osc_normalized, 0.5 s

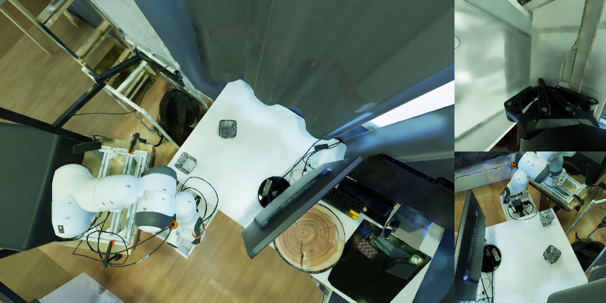R 392 42 -108, 25 75 -61, 20 58 79, 0. Camera 543 128 1143, -2 16 -99, 99 13 0

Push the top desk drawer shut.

[-0.089, -0.225, 0.013, -0.003, 0.000, 0.003, 0.99]
